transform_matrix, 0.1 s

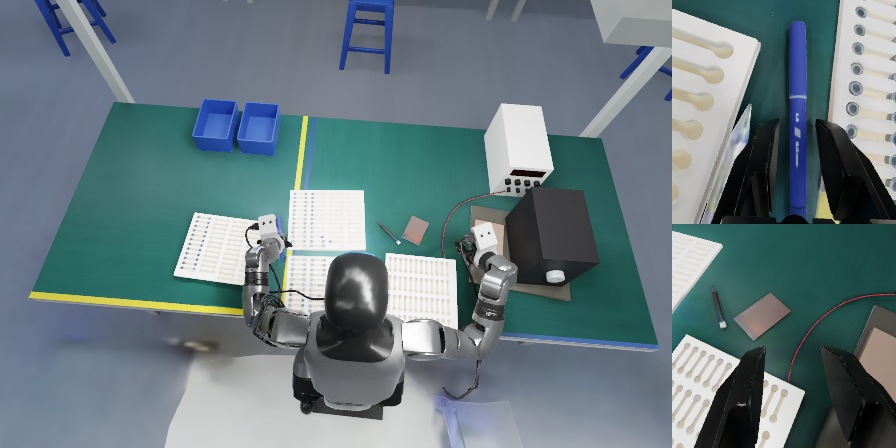R 301 -281 171, 73 36 -58, 44 -90 0, 36. L 336 238 15, 64 -2 -77, 22 -95 21, 23. Camera -188 42 1165, 46 2 -89, 9 -100 2
right matrix: 0.521 0.435 0.734 0.301 0.247 -0.900 0.358 -0.281 0.817 -0.005 -0.577 0.171; gripper: 0.036
left matrix: 0.741 0.215 0.636 0.336 0.297 -0.955 -0.022 0.238 0.603 0.205 -0.771 0.015; gripper: 0.023

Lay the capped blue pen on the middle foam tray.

right matrix: 0.521 0.436 0.734 0.301 0.247 -0.900 0.359 -0.281 0.817 -0.005 -0.577 0.171
left matrix: 0.743 0.219 0.632 0.335 0.298 -0.954 -0.020 0.237 0.599 0.203 -0.775 0.010; gripper: 0.022
